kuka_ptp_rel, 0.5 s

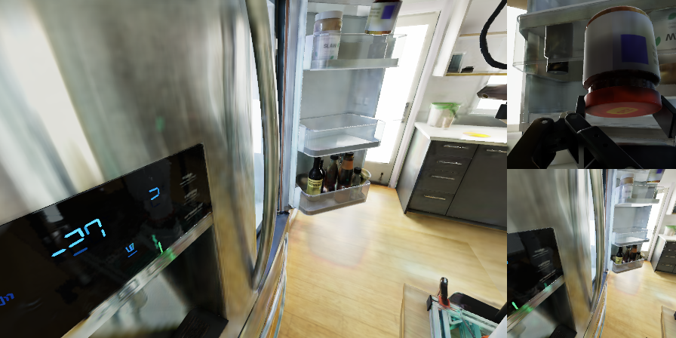R joints -27 -24 4 -80 -29 112 29, 405 -269 776, 50 -74 -45, 83 56 -1, 67. Camera 322 455 607, 52 -74 -43, -82 -57 -3

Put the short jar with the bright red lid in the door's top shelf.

PTP_REL {A1 6.37, A2 4.79, A3 -14.27, A4 4.00, A5 15.92, A6 9.04, A7 -18.09}
GRIP(25.8)
